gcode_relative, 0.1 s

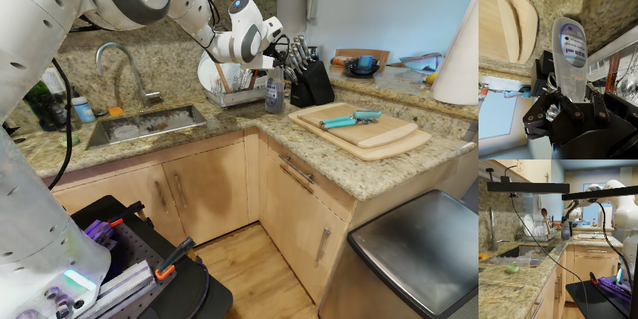R 931 13 368, 78 1 -62, -2 100 -1, 58. Camera 49 -433 513, 66 52 -55, 59 -81 -6

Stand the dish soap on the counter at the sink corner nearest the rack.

G91 G1 X-11.6 Y7.9 Z3.5 A0.1 B-0.2 C0.5 S18.0
